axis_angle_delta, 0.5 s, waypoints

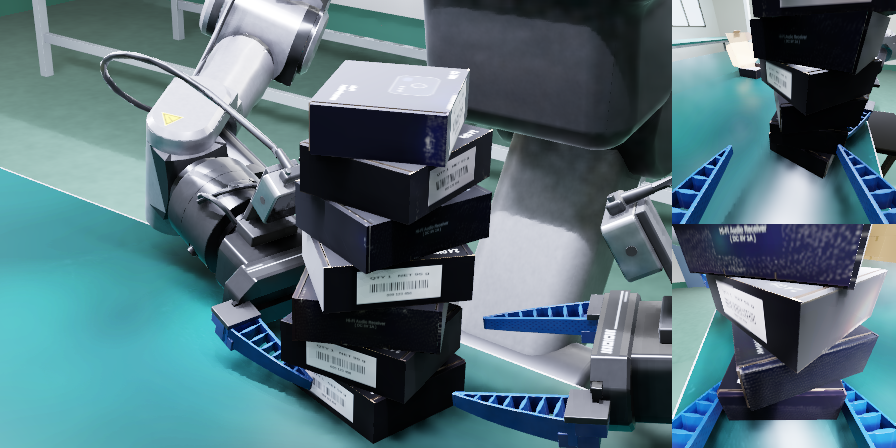R 309 27 16, 23 93 -27, 97 -25 -1, 92. L 325 161 72, 34 -93 -16, -94 -34 0, 101. Camera 885 463 465, -72 -56 -42, -62 79 1

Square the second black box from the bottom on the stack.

right position: 2.9 -0.8 0.1; rotation: -0.07 -0.11 0.99 5.1; gripper: 8.1
left position: 0.9 -1.2 -0.4; rotation: -0.68 -0.74 0.05 0.6
